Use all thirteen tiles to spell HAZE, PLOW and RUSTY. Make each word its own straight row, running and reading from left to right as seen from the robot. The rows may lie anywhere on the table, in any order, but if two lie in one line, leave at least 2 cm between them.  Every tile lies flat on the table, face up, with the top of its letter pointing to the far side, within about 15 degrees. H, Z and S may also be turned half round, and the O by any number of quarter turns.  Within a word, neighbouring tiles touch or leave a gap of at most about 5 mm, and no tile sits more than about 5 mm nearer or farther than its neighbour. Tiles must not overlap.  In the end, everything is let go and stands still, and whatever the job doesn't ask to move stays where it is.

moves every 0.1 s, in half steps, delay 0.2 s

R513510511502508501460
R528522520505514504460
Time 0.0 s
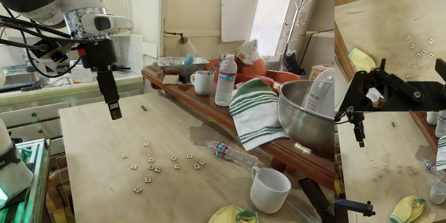C527 R472553346521597486465521591088e342463343

R548536534506518505460
R564546547506520505465
R577550556506520505475
R562538546506514505485
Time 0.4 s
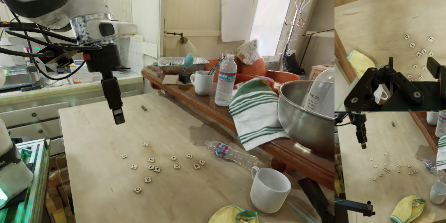C527 R475557348519597486470519594055e348460344

R565538545505514507495
R568540547506516505500
R575544552506518505500
R577550557506520505500
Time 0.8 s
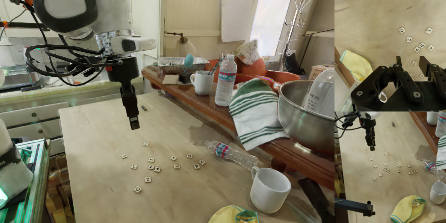C527 R484564355516598488477516596040e364456347

R580556559506520505500
R579556557506520505500
R579556557506520505500
R580556555508520506500
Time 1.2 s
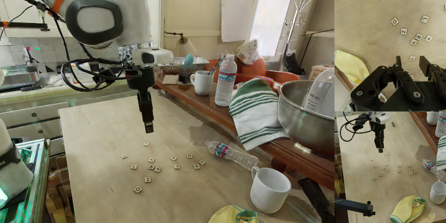C527 R492571361514598489484514598040e377455351

R576554553508520506500
R578556554506520505500
R577558556506522505500
R572554553506520505500
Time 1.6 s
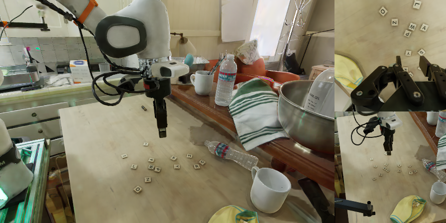C527 R501579368510599491492510599040e393457355

R572558553506520505500
R575560552506522505500
R567554549507520504500
R569558550507520504500
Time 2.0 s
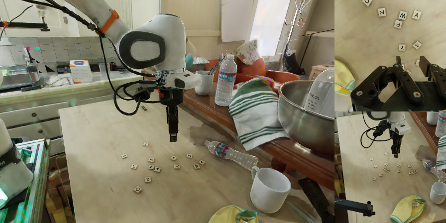C527 R511588375507599492501508600040e407461359

R569562550508522506500
R559554544506520505500
R556554541506520505500
R549548537506520505500
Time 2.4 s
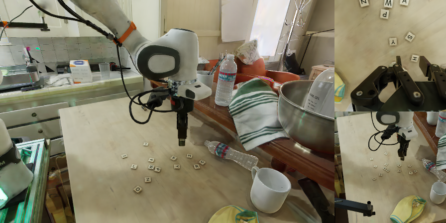C527 R519597380504600495510505599040e418467363

R541542534506520505500
R533536527508522506500
R526530524510524507500
R518526518508518506500
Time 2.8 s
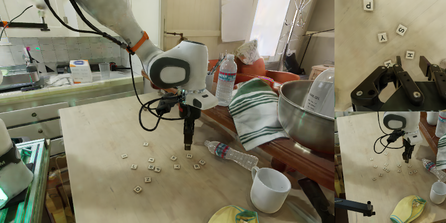C527 R524603384502600497518502598040e425472365

R512522512505512504500
R507520508503508504500
R505518507503506504500
R507512508504506502500
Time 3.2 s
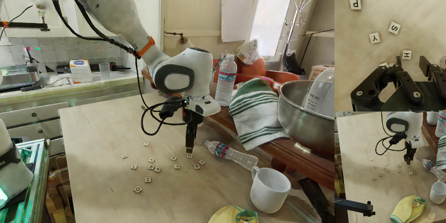C527 R525607385501600499523501597040e428475366

R507512508504506502500
R507514508502506501500
R508512506
R510508507
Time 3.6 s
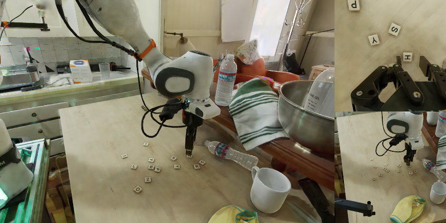C527 R524609385500600499523501597040e429476366

R510504507
R509502509
R507500508
R507500508
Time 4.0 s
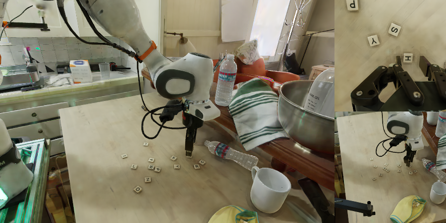C527 R525610385500600499524501597040e429476366

R505502507
R505502504
hold
hold
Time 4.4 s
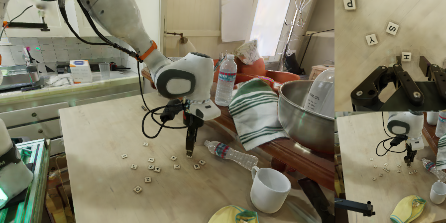C527 R525610385500600499525501597040e430477366

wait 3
R495504496
R495510491
R495516493
R496520494
R497522496
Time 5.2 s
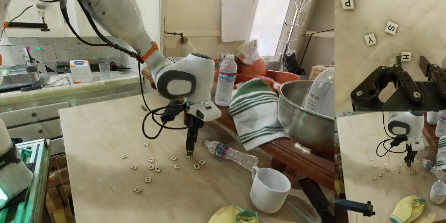C527 R525611385499600499526501597040e431477366

R500524500
R500516500
R500512500
R502508501
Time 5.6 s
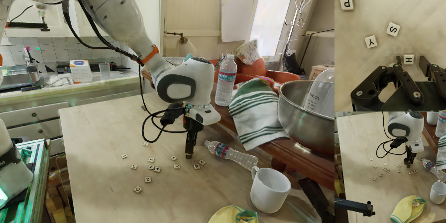C527 R525614385499600499526501597040e432478367

R502506501
R502506501
R503506499
R503508499
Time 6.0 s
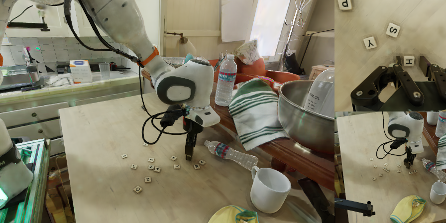C527 R525615385499600499526501597040e432479367

R503508499
R503510499
R501512498
R501514498
R501514498
R501514498
R501514498
R501514498
R500514500
R498514499
R498514499
R498514499
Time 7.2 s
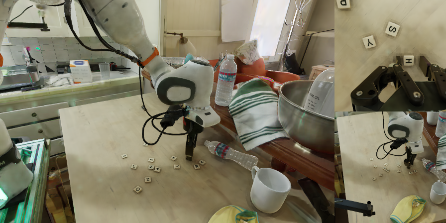C527 R526615385500600500526501597040e432479367

R496504498
R496496498
R496496498
R496494498
R496494498500498500460
R496496498500496500460
R496494498500498500464
R495496497500498500473
R492490498500496500483
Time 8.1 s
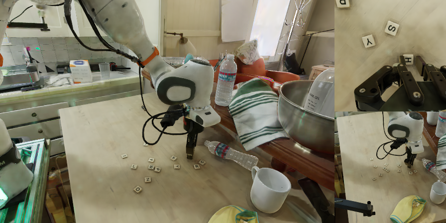C527 R526614385500600500526500596017e432479367

R492490498500496500483
R492478498500496500483
R492464498
R478458509500508500490
R463452522500518500490
R439452539499526502490
